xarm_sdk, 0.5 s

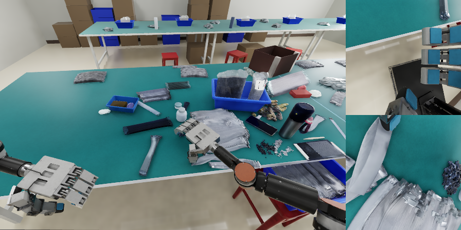R 582 -93 27, 11 -12 -99, -99 -5 -11, 140, tips -101 -35 149, -162 -199 128, -134 -218 125, -105 -237 123. L 310 350 81, 4 -3 -100, 31 -95 4, 18, tips -99 70 133, -89 99 125, -63 114 123, -35 126 115. Base. Head 0 41. Camera 126 1 655, 75 0 -66, 0 -100 1
right.set_servo_cartesian([582.5, -92.5, 26.6, -173.8, -7.0, -87.7])
right.set_gripper_position(839)
right.move_thumb(-100.7, -34.6, 149.3)
right.move_index(-162.4, -198.6, 128.2)
right.move_middle(-133.9, -217.8, 125.5)
right.move_ring(-105.1, -236.6, 123.0)
left.set_servo_cartesian([310.5, 349.9, 80.8, 177.6, -1.5, 18.2])
left.set_gripper_position(106)
left.move_thumb(-99.2, 69.5, 133.0)
left.move_index(-88.9, 98.8, 124.5)
left.move_middle(-63.2, 114.5, 123.2)
left.move_ring(-35.4, 125.8, 114.6)
base.move(0.0, 0.0, 0.0)
head.move(0.0, 41.1)

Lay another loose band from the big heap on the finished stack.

right.set_servo_cartesian([581.7, -88.2, 25.9, -173.8, -7.0, -87.7])
right.set_gripper_position(850)
right.move_index(-161.8, -197.9, 128.7)
right.move_middle(-133.3, -216.9, 126.0)
right.move_ring(-104.9, -236.4, 123.1)
left.set_servo_cartesian([310.5, 349.8, 80.8, 177.6, -1.4, 18.1])
left.set_gripper_position(110)
left.move_thumb(-99.1, 70.1, 132.6)
left.move_index(-88.9, 98.7, 124.5)
